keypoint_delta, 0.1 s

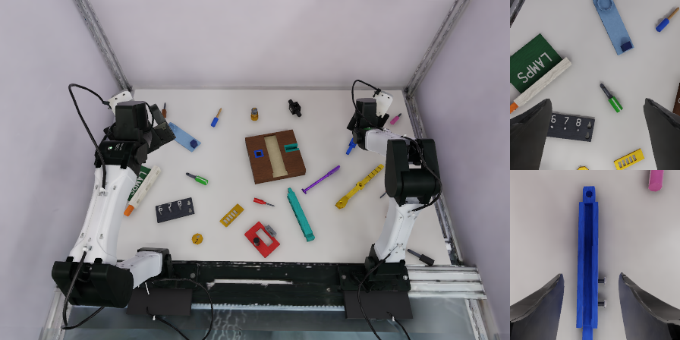R 383 915 695, 43 54 73, 85 3 -52, 51. L -295 717 503, -24 62 75, 88 -18 44, 87. Camera 990, -1 87 49, 100 1 0

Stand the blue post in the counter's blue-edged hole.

R499501516514487501505485503
